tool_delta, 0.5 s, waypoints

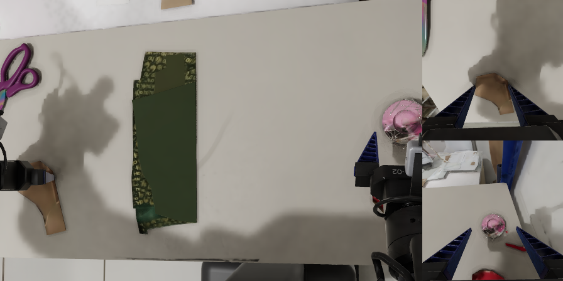R 108 777 37, 1 62 79, 100 1 -2, 103. L -595 826 -31, 0 100 1, 100 0 2, 79. Camera 839, -26 96 4, 97 26 0

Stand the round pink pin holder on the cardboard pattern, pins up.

R496500509 L500503491500500500459
